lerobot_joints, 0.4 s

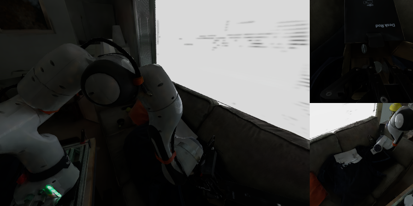R joints -17 55 0 -100 -127 149 -28, 650 -251 333, 50 -58 -64, -76 -65 0, 20. Camera 282 -447 969, 29 84 -46, 94 -34 -2
{"j1.pos": -17.3, "j2.pos": 55.4, "j3.pos": 0.3, "j4.pos": -100.3, "j5.pos": -126.5, "j6.pos": 148.7, "j7.pos": -28.2, "grip.pos": 23}

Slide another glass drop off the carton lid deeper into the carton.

{"j1.pos": -16.6, "j2.pos": 53.8, "j3.pos": -0.3, "j4.pos": -101.5, "j5.pos": -125.6, "j6.pos": 147.8, "j7.pos": -28.7, "grip.pos": 0}
